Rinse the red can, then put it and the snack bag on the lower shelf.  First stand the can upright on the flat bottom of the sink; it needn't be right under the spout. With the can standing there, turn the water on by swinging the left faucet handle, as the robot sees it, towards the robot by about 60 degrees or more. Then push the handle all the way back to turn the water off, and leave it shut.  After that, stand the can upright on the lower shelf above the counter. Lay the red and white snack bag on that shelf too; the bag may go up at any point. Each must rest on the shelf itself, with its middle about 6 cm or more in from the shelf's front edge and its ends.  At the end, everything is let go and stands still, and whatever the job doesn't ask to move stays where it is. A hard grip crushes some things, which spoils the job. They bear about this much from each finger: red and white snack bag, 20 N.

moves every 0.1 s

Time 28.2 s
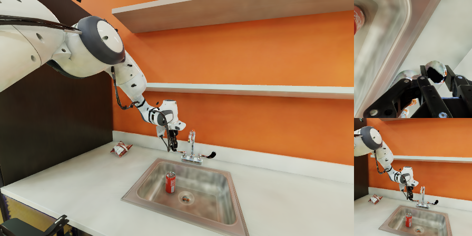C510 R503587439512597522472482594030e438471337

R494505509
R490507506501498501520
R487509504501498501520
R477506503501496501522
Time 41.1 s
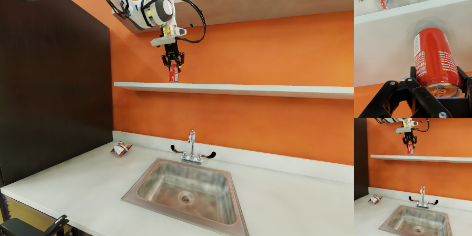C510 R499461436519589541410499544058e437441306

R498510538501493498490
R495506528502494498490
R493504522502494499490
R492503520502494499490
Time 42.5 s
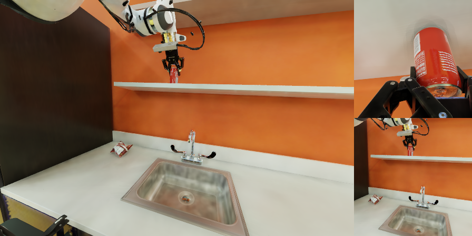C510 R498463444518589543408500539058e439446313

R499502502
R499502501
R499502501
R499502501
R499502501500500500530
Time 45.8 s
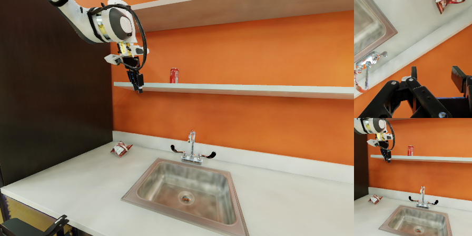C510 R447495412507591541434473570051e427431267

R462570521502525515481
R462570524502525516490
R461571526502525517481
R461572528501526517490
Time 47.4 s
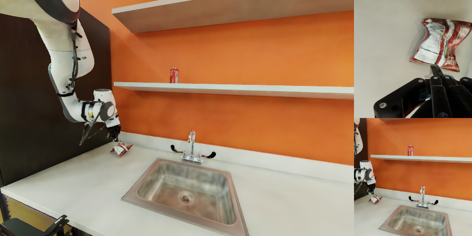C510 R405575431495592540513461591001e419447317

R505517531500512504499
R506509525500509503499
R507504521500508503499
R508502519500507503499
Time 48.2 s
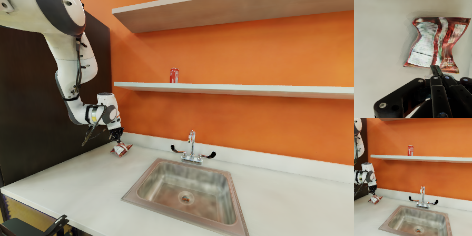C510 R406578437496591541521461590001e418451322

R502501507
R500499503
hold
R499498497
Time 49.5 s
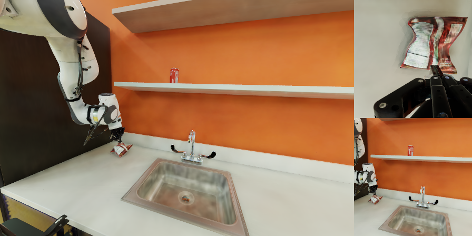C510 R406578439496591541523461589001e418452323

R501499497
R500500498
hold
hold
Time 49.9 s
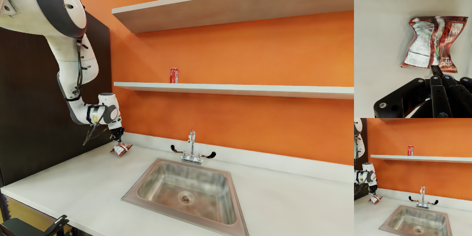C510 R407578438496591541523461589001e418452323

hold
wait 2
R495513493493502501499
R490526485486505501499
R484539479480508501499
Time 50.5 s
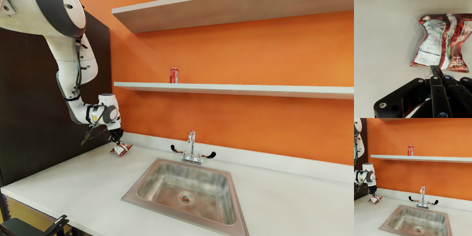C510 R406581435496594535524467591001e417452322

R480547481477510501499
R484551492483509501499
R490554504489507500499
R499550515494504500499
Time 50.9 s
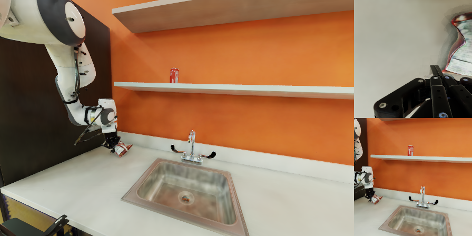C510 R401593427497599515531486594001e414457327

R504545522497503499499
R507532529499499499499
R509521533500495499499
R512513532501485498499
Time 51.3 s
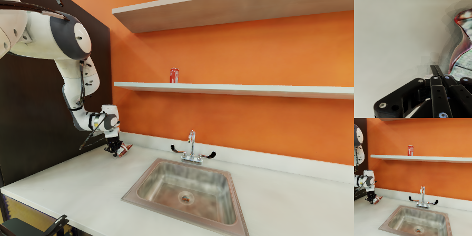C510 R403601431499599514530487595001e413463332

R516509529501475497499
R517508526501468496499
R517509525500465495499
R514507521500467495499
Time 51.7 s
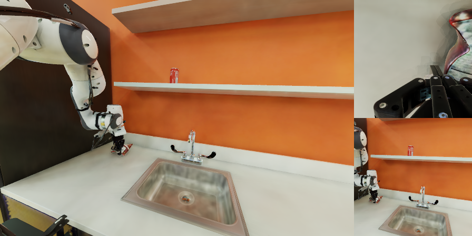C510 R407601437499599514502486599001e416466335

R512506517500469496499
R508496508502481498499
R506486499504491499499
R504468498510502501499
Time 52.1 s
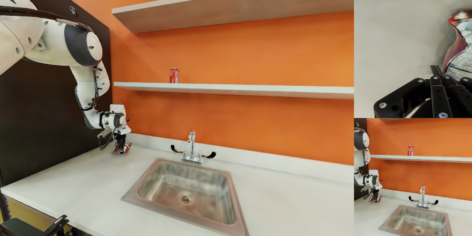C510 R410599439499599515486485598001e419465334

R501451498515508503499
R499443507518513505499
R498443514518516506499
R495459530515514506499
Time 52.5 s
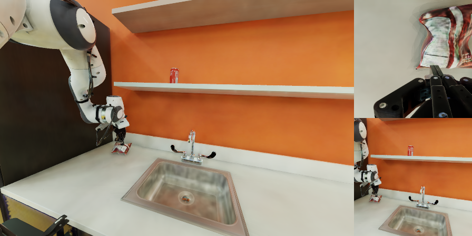C510 R410585442497596528495472596001e420458328

R492476543511511505499
R491491548508508504499
R491500552507507503499
R493507548506505503499
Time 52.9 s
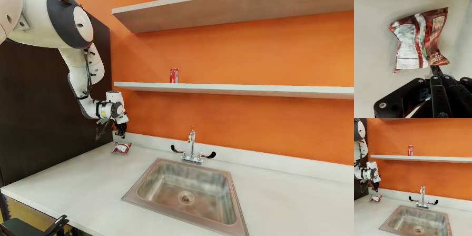C510 R407576451496593537505463593001e418457328

R495511542504504502499
R497512531503503501499
R499511523502503501499
R499509516
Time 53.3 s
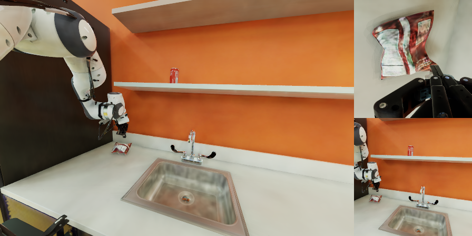C510 R406576458496592540508461592001e417462332

R499508513
R500508511
R500508510
R500508508
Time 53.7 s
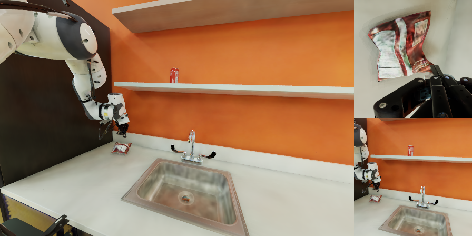C510 R406577460496591540509460591001e417463333

R500506506
R500503504
hold
hold
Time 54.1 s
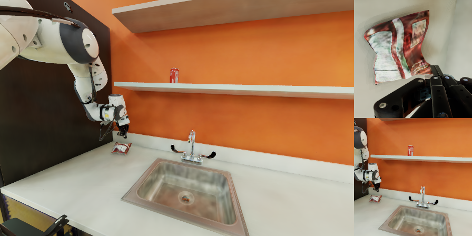C510 R406579462496591541510460591001e417465334

R500498499
R500498498
R500499497
R500499497
R500499497
R500499497
R500499497
R500499497
R500499497
R500499497
R500499498
R501498498
R501498498
R500498499
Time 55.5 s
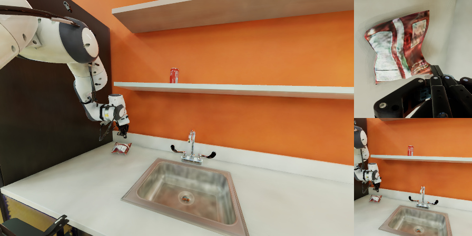C510 R406579461496591540510460591001e417465334

hold
hold
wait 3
R504513508499500500499
R509525515498501500499
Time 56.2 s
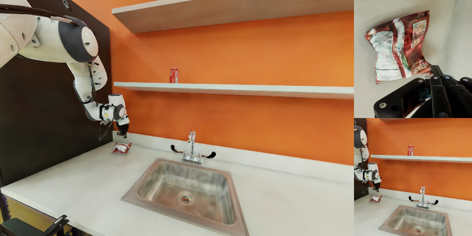C510 R406578461496591540510460591001e417464334

R511536520497501500499
R512544525496501500499
R509544524
R506540521
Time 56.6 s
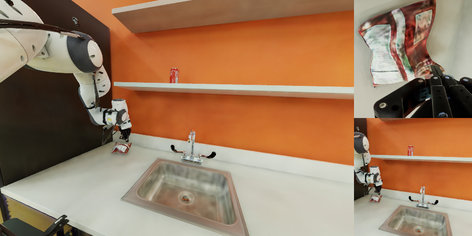C510 R409588463497593538512463592001e417472338

R504534519
R504528517500500500499
R504522516
R504519515
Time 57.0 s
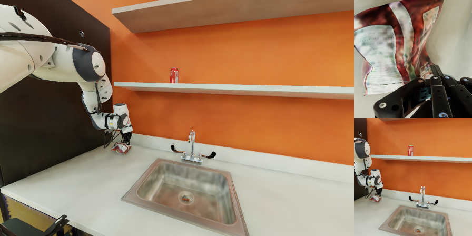C510 R410595465498593537512464592001e417477342

R503515513
R502511512
R502495511
R501481510
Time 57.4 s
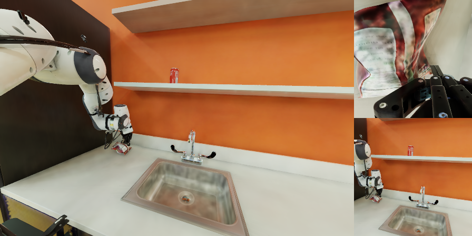C510 R410595467498593537512463592001e417478342

R500466504501499500499
R498456496501498500499
R495451483502499501499
R492450471503499501499
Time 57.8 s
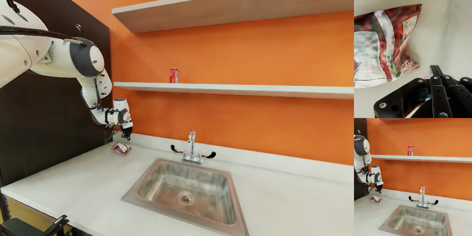C510 R409583468497591541513460591001e417472339

R488460457506502503527
R485468447509505505527
R484483440511508507540
R483493436512511509540
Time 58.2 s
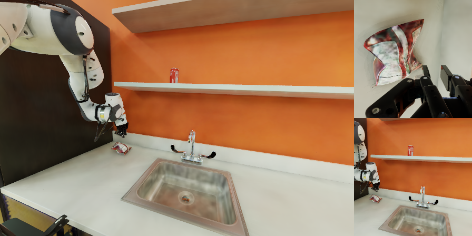C510 R405574459495587548518453587024e416461331

R486499442511510509540
R487500449510509509540
R489498461508507508540
R492496471507505507535
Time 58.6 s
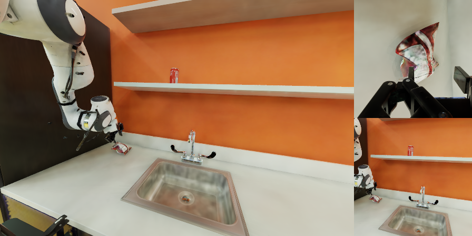C510 R401575443493581559531446578067e415454324

R495494483504503505526
R498494492503502503516
R499493499502501502507
R498494502
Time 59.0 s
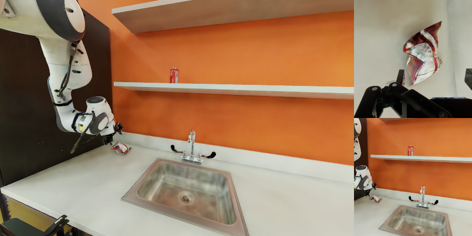C510 R401575439492579561534445576088e416453323

R497495503
R497496504
R498497503
R499498503
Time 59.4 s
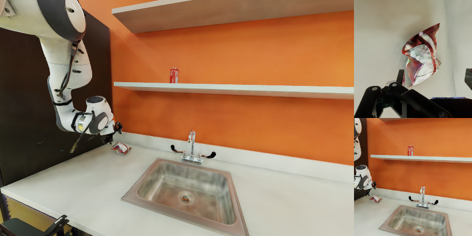C510 R400574439492579561535445576088e417452323

R499499502
R499500502
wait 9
R499514506502498499500
R498527511504497498500
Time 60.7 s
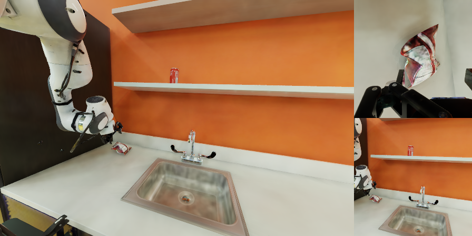C510 R400574440491578562535444575088e417453324

R498538517505496497500
R498546521506495497500
R498545526505496497500
R498539528504496498500
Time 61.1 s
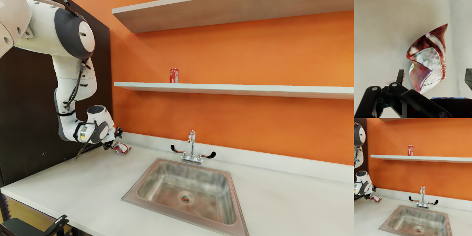C510 R399583443491576564533441574088e416460331

R498527525503497498500
R498520523502497498500
R498516520502497498500
R498514517502497498500
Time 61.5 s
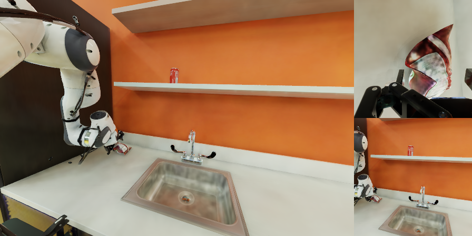C510 R398590449491575566532440573088e416468336

R499514514501498498500
R499514512501498498486
R499513510501498498486
R499513510500498498490
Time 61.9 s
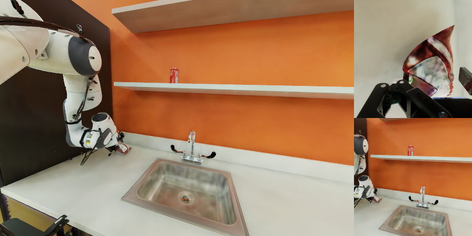C510 R398593452491574566533439573074e416472338

R499513509500497498500
R499512509500497498500
R499511506500497498488
R499509504500497498488
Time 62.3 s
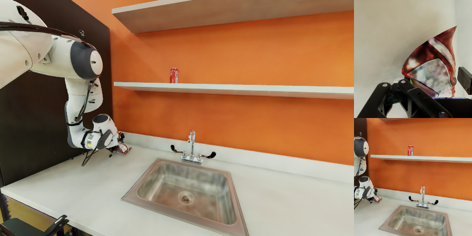C510 R398595454491574567533439572066e416474340

R499507502500497498491
R499506502500498498500
R500505501500498498500
R500505501500498498500
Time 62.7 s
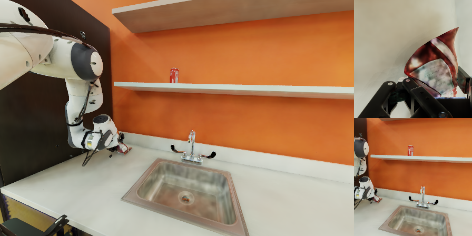C510 R398595454491574567532439572062e416474340

R500505501
R500504500
R500503500
hold
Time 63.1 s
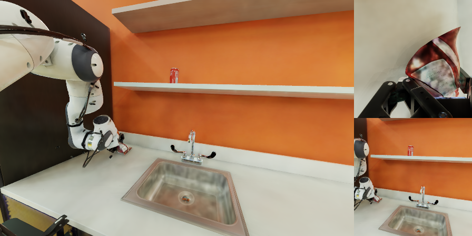C510 R398596454491574567530438573062e416475340

hold
hold
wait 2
R500500500500500500495
R500500500500500500495
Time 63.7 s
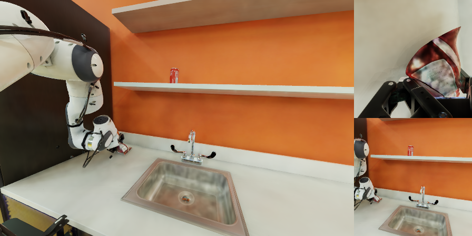C510 R398596454491574566530438573059e416476340

hold
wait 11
R500485495
R499470491
R498454480499499500500
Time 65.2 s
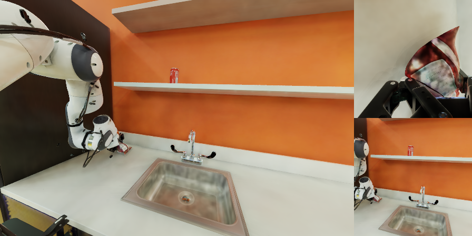C510 R398594454491574567530438572057e416474339

R498440470
R498441464
R498447461
R498464466497500501500
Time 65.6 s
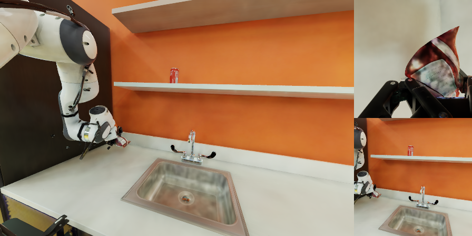C510 R397580450490573568528436572057e416464333

R499478474497500501500
R499489481497501501500
R499493486497501501500
R499494490497501501500
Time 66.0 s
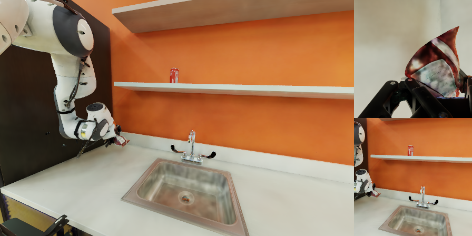C510 R397578446490573567528437573057e416459330

R499492492
R498492493
R498493495
R499496496
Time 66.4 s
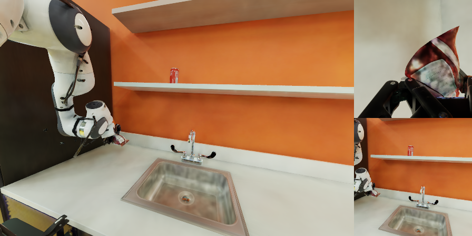C510 R397576444490574566529439573057e416457328

R500499498
hold
R501502501
R501502502
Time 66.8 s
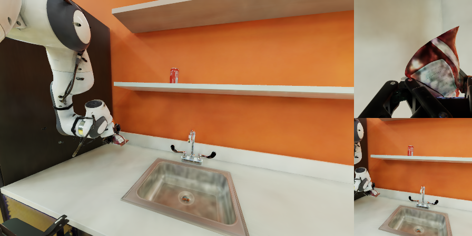C510 R397576443490575566530439574057e416456327

R501501503
R501501503
R501501503
R501501503
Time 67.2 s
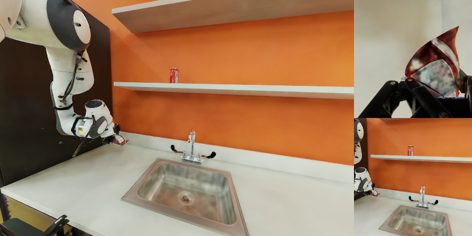C510 R397576443490575566529439574057e416457327

R501501503
R501501503
R500501503
R500501503
R499501503
R499502502
R499502502
R499502501
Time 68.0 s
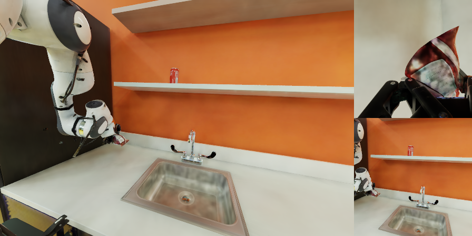C510 R397576444490575566529439574057e416457327

hold
hold
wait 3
R501482492
R503466484
